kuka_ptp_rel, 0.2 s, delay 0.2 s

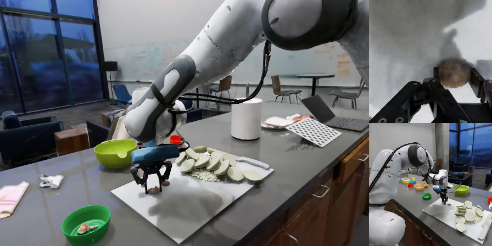R joints 22 30 -9 -104 7 135 35, 634 151 20, 0 0 -100, 45 89 0, 44. Camera 51 507 429, 73 -64 -26, -67 -74 -4

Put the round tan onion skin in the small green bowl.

PTP_REL {A1 0.75, A2 -2.54, A3 -0.15, A4 1.21, A5 -0.68, A6 -3.75, A7 1.16}
GRIP(4.5)
